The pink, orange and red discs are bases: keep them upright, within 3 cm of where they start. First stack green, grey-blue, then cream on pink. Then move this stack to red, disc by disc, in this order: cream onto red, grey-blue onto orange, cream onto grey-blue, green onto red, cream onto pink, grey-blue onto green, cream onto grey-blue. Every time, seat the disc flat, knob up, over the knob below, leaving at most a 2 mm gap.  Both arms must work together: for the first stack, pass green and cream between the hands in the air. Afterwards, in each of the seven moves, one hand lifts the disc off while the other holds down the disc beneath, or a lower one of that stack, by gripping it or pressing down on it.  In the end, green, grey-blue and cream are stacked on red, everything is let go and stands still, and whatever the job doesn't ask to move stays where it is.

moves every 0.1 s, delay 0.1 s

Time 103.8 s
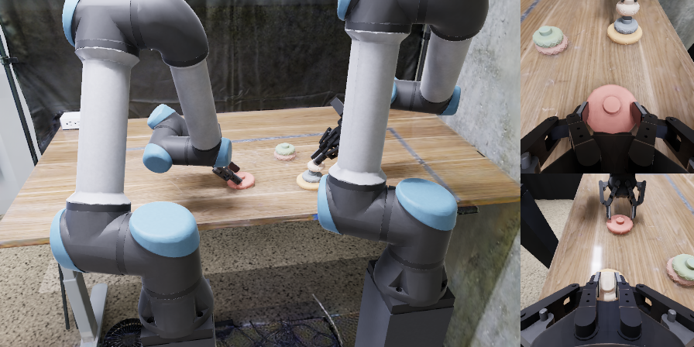C530 R539656533430571490486500599020 L482671536570571510514500401062

L500502498
L500502498
L500502498
R497500500 L500502498
R494501500 L500502498
R492503499 L500502498
R491505499 L500502498
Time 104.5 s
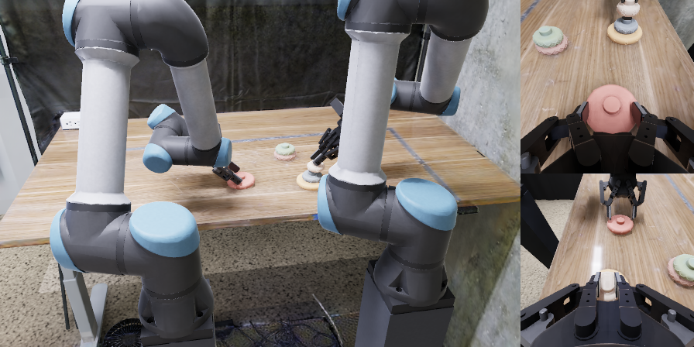C530 R538657532430571490486500599020 L482671536570571510514500401062

R493507499 L500502498
R495509499 L499502498
R496510500 L500502498
R498510500 L500502498
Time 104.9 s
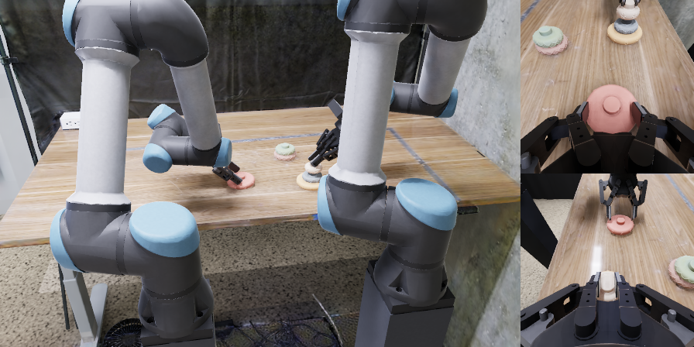C530 R537658532430571491486500599020 L482671536570571510514500401062

R498510500 L500502498
R499509500 L500502498
R499507499 L499502498
R499506499 L499502498
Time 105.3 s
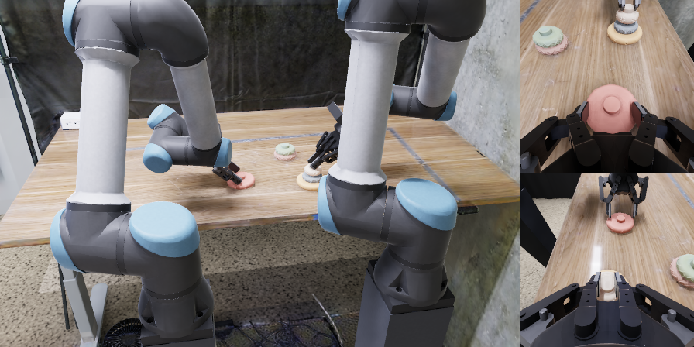C530 R537660532430571491486499599020 L482671536570571510514500401062

R499504499499500500517 L499502498
R499503500499500500517 L500502498
R499495500499500500517 L499494498
R500487500500500500517 L498486498
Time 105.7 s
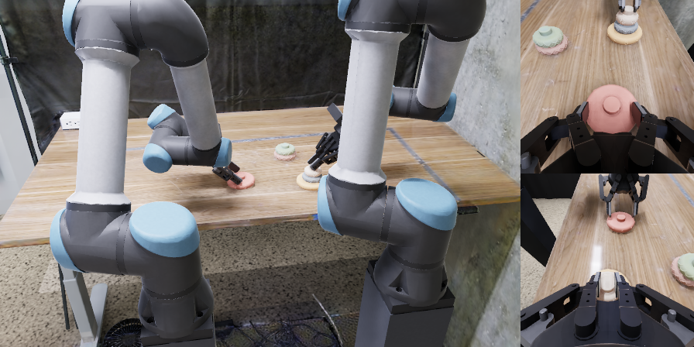C530 R537660532430571491486500599023 L482671536570571510514500401062

R504481501500500500540 L494480497500500500475
R508476502500500500540 L491476497500500500475
R508480502500500500540 L491480497500500500475
R507486502500500500540 L493486497
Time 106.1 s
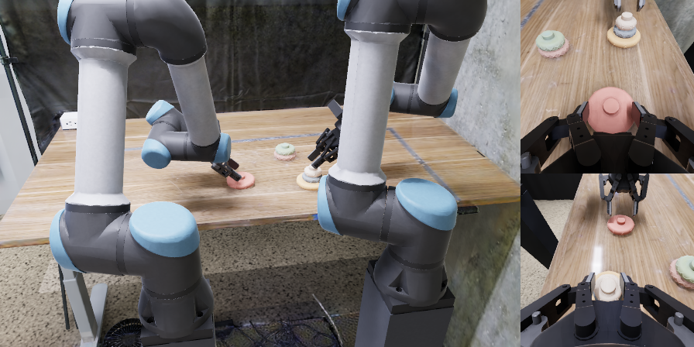C530 R537657532430571490486500599044 L481667535570571509513500401054

R505491502500500500533 L495492498500500500490
R503495502501500500519 L497495498
R502497502501500500508 L498497499
R502498502501500500507 L499498499
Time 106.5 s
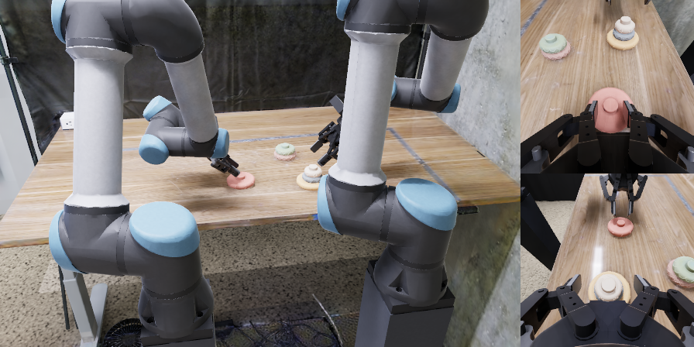C530 R538655532430571490486501599081 L480665535570571509513500401037

R501498502 L499499499
R501499501
hold
hold
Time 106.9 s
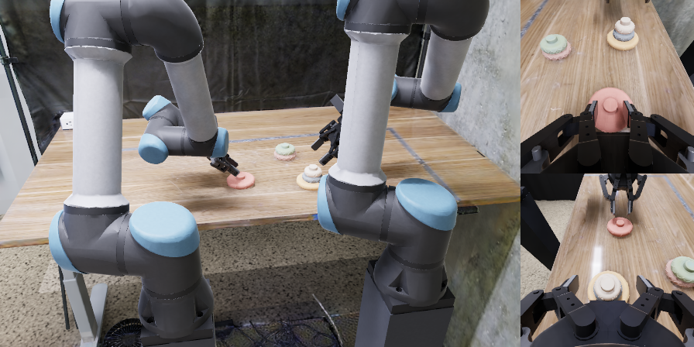C530 R539654533430571491486500599084 L480665535570571510513500401037

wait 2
R498502511
R493506538
R483516573
R469529606
R471528592
R459539601
